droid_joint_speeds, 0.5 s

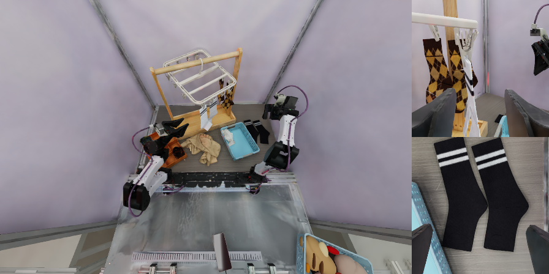R joints -25 87 86 -44 -17 -16, 378 -431 253, 73 -1 -68, -2 -100 -1, 84. L joints -12 46 24 63 33 -25, 237 144 393, 50 -67 54, -80 -60 0, 42. Camera -188 4 950, 50 2 -86, -1 -100 -3

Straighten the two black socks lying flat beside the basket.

[0.00, 0.00, 0.00, 0.00, 0.00, 0.00, 0.03, 0.00, 0.00, 0.00, 0.00, 0.00, 0.00, 0.52]
